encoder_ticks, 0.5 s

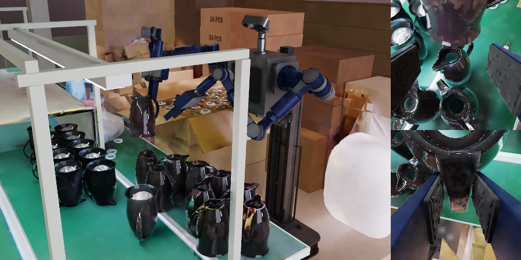R joints -10 60 49 -94 73 115 43, 462 -244 436, 28 19 -94, 17 -97 -14, 25. L joints -130 -110 151 -104 -13 93 -12, 454 -81 382, 44 -58 -69, -86 -48 -14, 59. Camera 1330 1418 946, -52 -78 -34, -83 56 0
1930,2734,2601,981,2879,3358,2539,25,574,801,3762,867,1904,3103,1910,59

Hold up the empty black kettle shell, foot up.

1874,2795,2599,956,2829,3295,2534,0,555,752,3731,912,1803,3060,2086,60
